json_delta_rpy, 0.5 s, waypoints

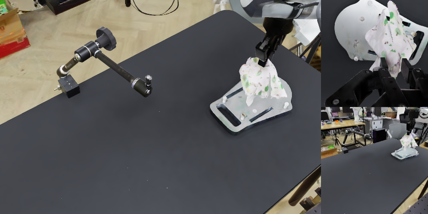R 518 -308 201, 0 1 -100, -29 96 1, 25. Camera 88 295 883, 51 -31 -80, -52 -86 0

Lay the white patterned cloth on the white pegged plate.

{"arm": {"position": {"x": 6.4, "y": -10.3, "z": -78.9}, "rotation": {"roll": -0.3, "pitch": -0.3, "yaw": 0.5}, "grip": 0.00}}
